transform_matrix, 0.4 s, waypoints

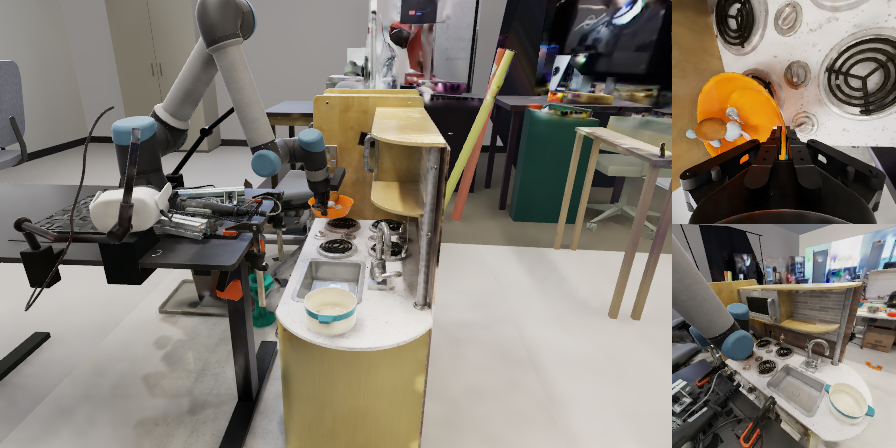R 505 220 98, 7 38 -92, -17 -90 -39, 5. Camera 719 -1146 601, -12 92 -37, 99 13 0
matrix: 0.983 -0.170 0.068 0.505 -0.183 -0.905 0.384 0.220 -0.004 -0.390 -0.921 0.098; gripper: 0.005

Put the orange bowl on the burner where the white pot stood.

matrix: 0.966 -0.240 0.100 0.537 -0.259 -0.855 0.449 0.083 -0.022 -0.460 -0.888 0.089; gripper: 0.000
